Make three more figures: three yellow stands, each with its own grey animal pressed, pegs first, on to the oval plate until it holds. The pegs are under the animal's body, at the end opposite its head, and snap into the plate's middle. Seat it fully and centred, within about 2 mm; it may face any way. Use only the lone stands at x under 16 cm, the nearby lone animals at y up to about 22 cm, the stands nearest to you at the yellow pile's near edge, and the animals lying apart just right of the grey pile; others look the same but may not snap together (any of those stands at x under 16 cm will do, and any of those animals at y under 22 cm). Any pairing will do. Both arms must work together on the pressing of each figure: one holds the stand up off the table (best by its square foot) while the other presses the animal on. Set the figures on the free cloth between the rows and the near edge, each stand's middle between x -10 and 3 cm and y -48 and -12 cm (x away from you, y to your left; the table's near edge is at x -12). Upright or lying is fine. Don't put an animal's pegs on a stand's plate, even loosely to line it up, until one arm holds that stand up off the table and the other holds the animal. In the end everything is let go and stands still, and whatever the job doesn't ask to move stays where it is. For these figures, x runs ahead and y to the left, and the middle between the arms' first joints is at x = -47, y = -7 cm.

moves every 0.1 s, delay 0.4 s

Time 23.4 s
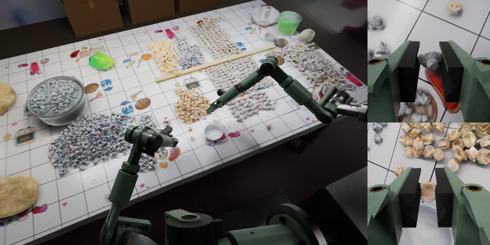C555 R534727425439579497564551558012e648689391 L493727387536581547575505434016e449697282

R491495477466512509490 L530491506515506492490
R491494477466513509490 L524500513510503494490e525514496
R490495477465513509490 L518503515506502496490e521511503
R489495478465512509490 L514504513504502497490
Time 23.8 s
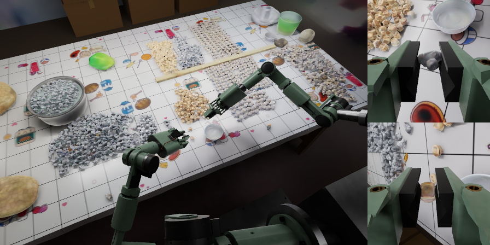C555 R530724415427562473562578512012e647691387 L507717386553557562566517427016e454704266

R490497483473509507490 L509502509503501498490
R492498488481507505490 L506502505
R496498494491503502490e504505494 L502501502
R498498498e504502502
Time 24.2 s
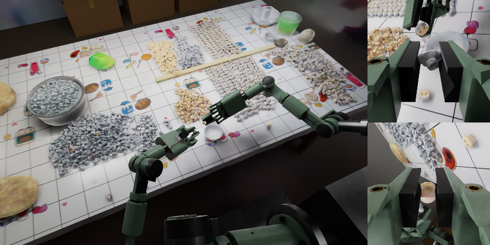C555 R525721404412530462546576454012e648697377 L517716391561543567564523426016e463709263

hold
hold
hold
hold
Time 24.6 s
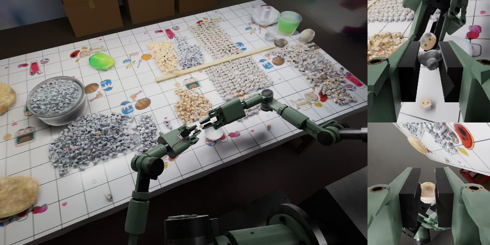C555 R524721401409520463540569440012e648700372 L519716392562541567564523427016e465710264

L503499503
L506498505500498501490
L509502508
L510505511
L508505510
L508503509
